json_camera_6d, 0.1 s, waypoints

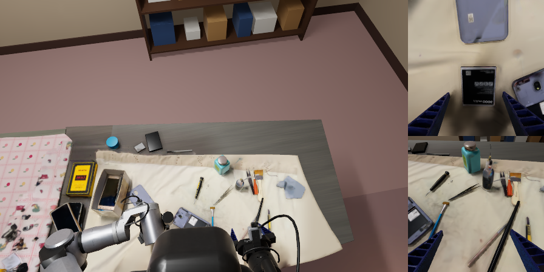R 161 352 1075, -19 -43 88, 98 -17 13, 103. L -188 382 1133, -11 35 93, 81 -51 29, 81. Camera 1219, -1 -49 -87
{"right": {"position": [0.161, 0.352, 1.075], "rotation": [-0.091, -0.887, -0.453, 0.978, -0.166, 0.129], "gripper": 0.103}, "left": {"position": [-0.188, 0.382, 1.133], "rotation": [-0.576, -0.785, 0.230, 0.810, -0.509, 0.291], "gripper": 0.081}}

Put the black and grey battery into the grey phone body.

{"right": {"position": [0.161, 0.352, 1.075], "rotation": [-0.091, -0.887, -0.453, 0.978, -0.166, 0.129], "gripper": 0.103}, "left": {"position": [-0.185, 0.386, 1.141], "rotation": [-0.572, -0.787, 0.231, 0.813, -0.507, 0.288], "gripper": 0.076}}
